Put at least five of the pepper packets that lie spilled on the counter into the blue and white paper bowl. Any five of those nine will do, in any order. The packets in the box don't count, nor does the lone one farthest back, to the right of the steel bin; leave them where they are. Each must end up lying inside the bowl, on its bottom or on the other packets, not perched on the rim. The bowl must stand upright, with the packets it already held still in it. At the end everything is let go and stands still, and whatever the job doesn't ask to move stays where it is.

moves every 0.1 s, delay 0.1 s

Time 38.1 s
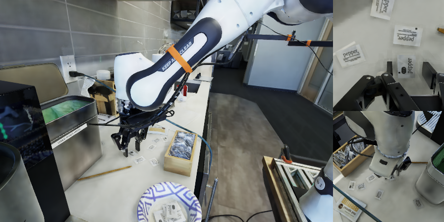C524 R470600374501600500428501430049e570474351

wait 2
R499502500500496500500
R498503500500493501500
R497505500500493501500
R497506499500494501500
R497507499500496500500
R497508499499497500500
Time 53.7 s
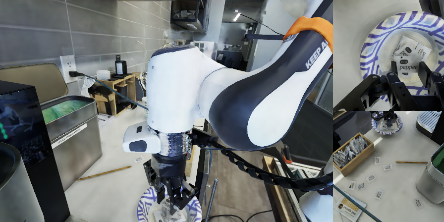C524 R503593317502600498575497434037e594456334

R497503497502501502490
R496504497502501502490
R495503498502501503514
R495502498502501502512
R495499498502502502512
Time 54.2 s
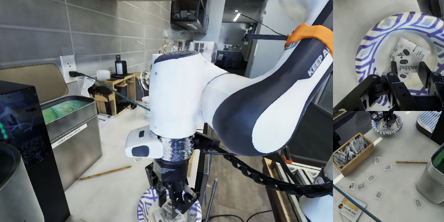C524 R504595316502600498575497434039e594456334

R494498498502502502506
R494497498502502503500
R494497498502501503500
R495497498
R497498499
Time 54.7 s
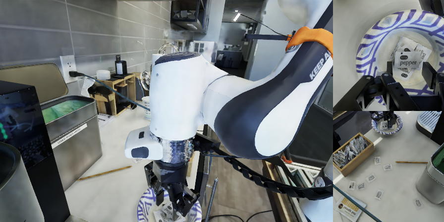C524 R503595316501600499575499433049e593456334

R498498500
hold
hold
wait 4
R497486506
R495472511
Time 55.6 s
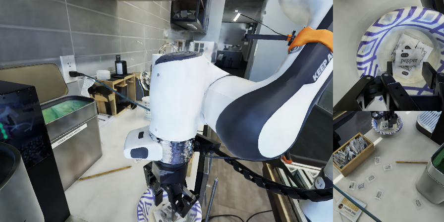C524 R502594316500600500574500433049e594456334

R490468524500501499500
R489468533
R490474534499501498500
R488485537498501498500
R487493539498501497500
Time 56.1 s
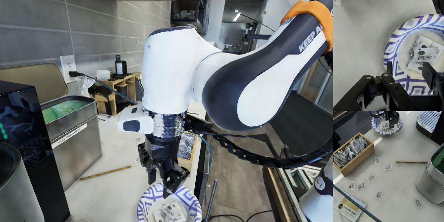C524 R497585325498600502572503431049e597455334

R485497542497501497500
R487501533497501497500
R485507533497501497500
R483511534497501497500
R481513538498501497500
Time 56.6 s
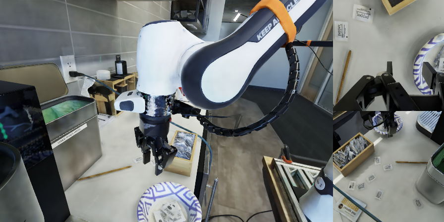C524 R492583339497600502569503428049e595456338

R479517542498502497500
R479520544498502497500
R482520537498502497500
R482523536498501497500
R483523533498501497500
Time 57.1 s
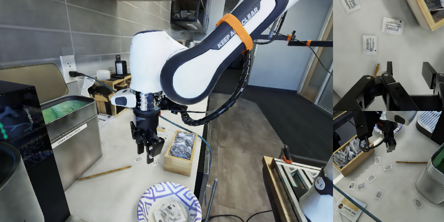C524 R485587353497600501565503424049e588460344

R486520526498500497500
R488521523498500497500
R490521520499499497500
R491520518499498497500
R494516513499498498500
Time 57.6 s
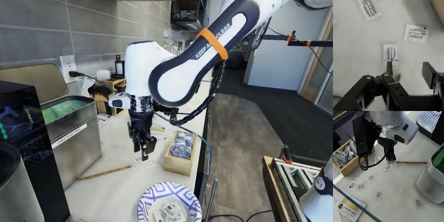C524 R481592362498600501562502422049e582465350

R495516511499498498500
R496515509499498498500
R497515509499497498500
R497515509499497499500
R497514508
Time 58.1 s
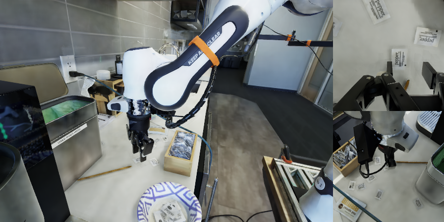C524 R479596365499600500562501422049e579467352

R497514508
R497515507
R497513506
R498511505
R498509505
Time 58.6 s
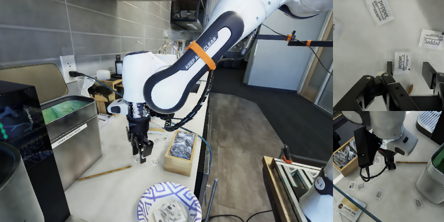C524 R479599366500600500562500422049e577469353

R498507505
R498507505
R499507505
R499506504
R499505502
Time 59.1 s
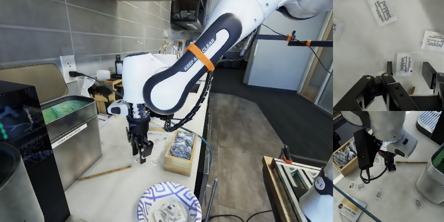C524 R479600367500600500563500423049e577469353

R499502500
hold
R500499498
R500498498
R500499498
R501499498
R501499498
hold
